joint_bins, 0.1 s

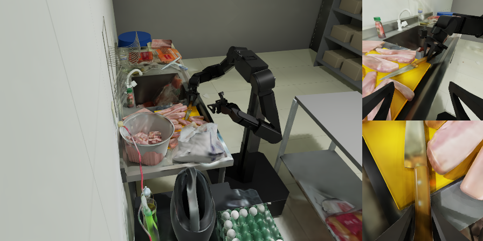R joints -9 46 22 -109 -50 33 64, 335 -199 212, 25 48 -84, 89 -46 0, 25. L joints -14 -15 -12 133 32 -36 -45, 239 23 334, 48 -85 -23, -87 -50 1, 79. Camera 767 1511 1325, -17 -79 -59, -98 20 0

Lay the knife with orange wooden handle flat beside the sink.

127 128 128 127 127 127 129 0 128 128 128 128 128 128 128 204
